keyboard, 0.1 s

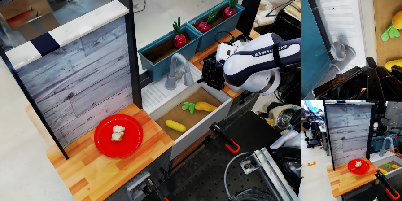R 196 841 669, -52 82 22, 42 48 -77, 0. Camera 1038, 0 83 57, 100 0 0

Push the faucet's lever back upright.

> a7 f3 w6
